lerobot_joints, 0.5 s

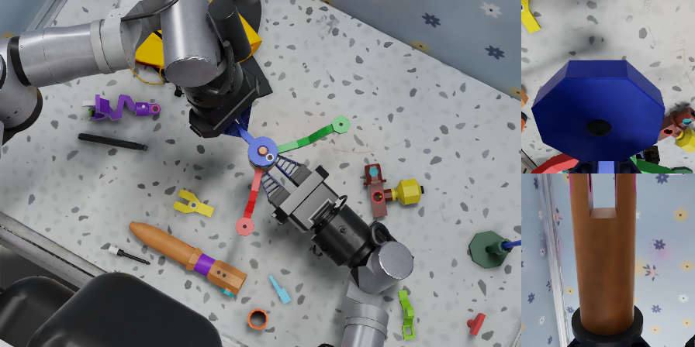R joints -26 -19 17 -59 -128 66 -24, 402 18 172, 27 96 0, -96 27 0, 22. L joints -84 49 -58 -82 98 86 -38, 413 60 249, -7 -24 -97, 97 -25 0, 12. Camera 191 -101 1317, 16 9 -98, 48 -87 0
{"right_j1.pos": -26.4, "right_j2.pos": -19.0, "right_j3.pos": 16.7, "right_j4.pos": -58.7, "right_j5.pos": -127.7, "right_j6.pos": 66.4, "right_j7.pos": -24.0, "right_grip.pos": 21, "left_j1.pos": -83.7, "left_j2.pos": 48.7, "left_j3.pos": -58.3, "left_j4.pos": -81.7, "left_j5.pos": 98.2, "left_j6.pos": 85.8, "left_j7.pos": -37.9, "left_grip.pos": 11}

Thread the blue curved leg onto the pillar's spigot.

{"right_j1.pos": -26.4, "right_j2.pos": -19.0, "right_j3.pos": 16.7, "right_j4.pos": -58.7, "right_j5.pos": -127.7, "right_j6.pos": 66.4, "right_j7.pos": -24.0, "right_grip.pos": 0, "left_j1.pos": -82.7, "left_j2.pos": 48.4, "left_j3.pos": -58.9, "left_j4.pos": -81.9, "left_j5.pos": 97.4, "left_j6.pos": 84.6, "left_j7.pos": -37.7, "left_grip.pos": 0}
